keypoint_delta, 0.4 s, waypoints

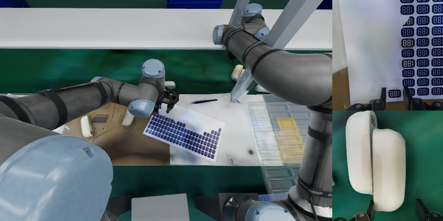R 421 754 657, 18 98 -10, -85 21 48, 58. L -40 747 366, 0 100 0, -40 0 -92, 28. Camera 774, 0 90 43, 100 0 0

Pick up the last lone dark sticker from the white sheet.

R468505512503502511481499485 L499512499498500496501500505
